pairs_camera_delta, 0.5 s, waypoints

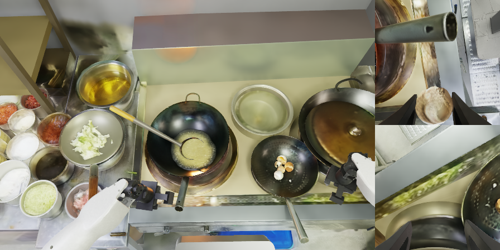R 585 243 1188, 8 54 84, -86 -38 32, 57. L -114 285 1147, 36 38 85, -16 92 -35, 39. Camera 1372, -2 -50 -87

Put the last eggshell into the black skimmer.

R: position x=+0 y=+0 z=+0 | L: position x=+147 y=-37 z=-4 rotation rx=-13.2 ry=+11.6 rz=-10.8 grip=-3
